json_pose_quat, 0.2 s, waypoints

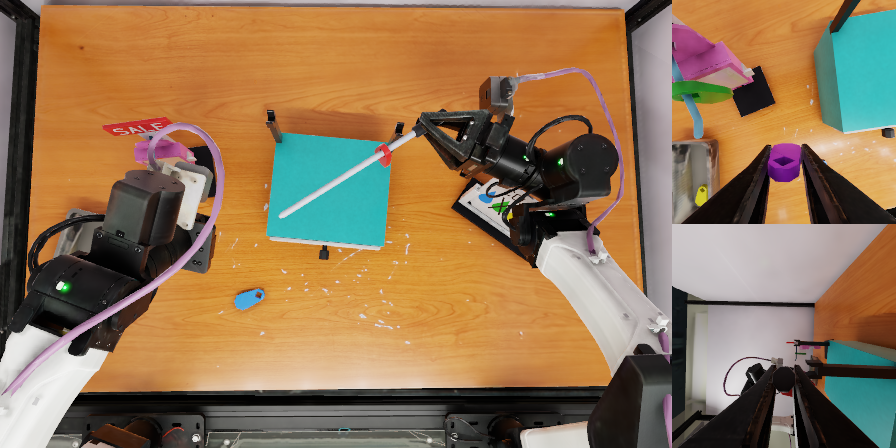R 476 -133 219, 41 91 0, 0 1 -100, 14. L 350 187 152, 36 -8 -93, -22 -98 -1, 28. Camera 298 -3 755, 8 -2 -100, 0 -100 2
{"right": {"position": [0.476, -0.133, 0.219], "rotation": [0.693, -0.689, 0.151, -0.147], "gripper": 0.014}, "left": {"position": [0.350, 0.187, 0.152], "rotation": [0.018, 0.976, -0.110, 0.187], "gripper": 0.028}}

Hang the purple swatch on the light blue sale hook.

{"right": {"position": [0.474, -0.134, 0.214], "rotation": [0.691, -0.692, 0.153, -0.146], "gripper": 0.000}, "left": {"position": [0.365, 0.235, 0.153], "rotation": [-0.021, 0.973, 0.068, 0.222], "gripper": 0.022}}
